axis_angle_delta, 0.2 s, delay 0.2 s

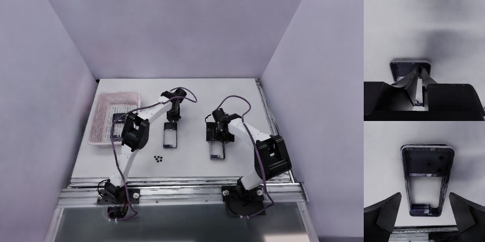R 267 -209 51, 26 -1 -97, -7 -100 0, 91. L 411 34 31, 27 1 -96, 2 -100 0, 9. Camera -158 5 961, 52 -2 -85, -3 -100 1

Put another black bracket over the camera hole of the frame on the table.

right position: 0.0 0.0 0.0; rotation: 0.87 0.44 0.22 0.1; gripper: 9.2
left position: -0.3 -0.1 -0.7; rotation: 0.01 0.45 -0.89 1.4; gripper: 0.0
